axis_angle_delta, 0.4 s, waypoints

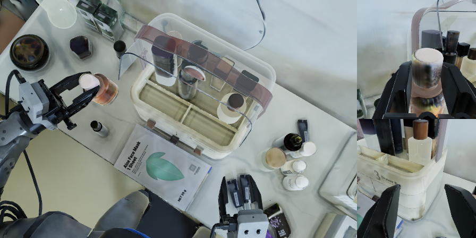R 242 -69 181, 79 58 -16, 59 -81 -2, 47. L 238 254 269, 92 -38 6, -39 -92 2, 27. Camera 164 17 863, 17 11 -98, 54 -84 0

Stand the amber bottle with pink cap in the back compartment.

right position: -0.9 -0.8 0.4; rotation: 0.16 -0.98 0.07 2.3; gripper: 4.7
left position: 0.5 -8.0 1.0; rotation: -0.64 -0.39 -0.66 0.5; gripper: 1.5
